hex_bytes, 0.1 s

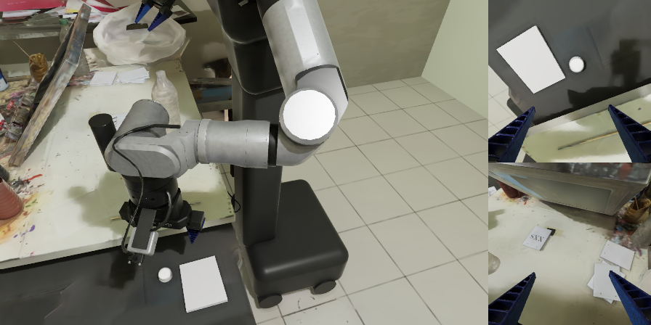R -349 389 1172, -64 58 -50, -61 1 79, 103. L -164 590 427, 0 100 1, -99 -1 16, 102. Camera 701, 0 66 75, 100 0 0

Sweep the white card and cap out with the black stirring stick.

80080080080080080000087B73A81080680667200B
